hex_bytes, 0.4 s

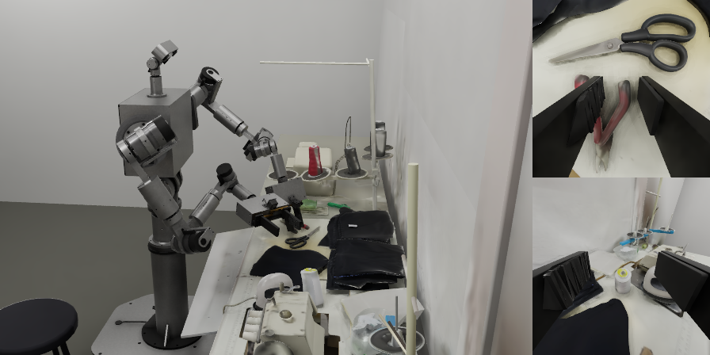R 60 698 1485, 59 14 -80, -80 -3 -60, 72. L 104 846 1817, 27 92 -30, -76 1 -65, 38. Camera 884, 0 34 94, 100 0 0

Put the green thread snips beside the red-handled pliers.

80080080080080080000C85A7DE726800800800738
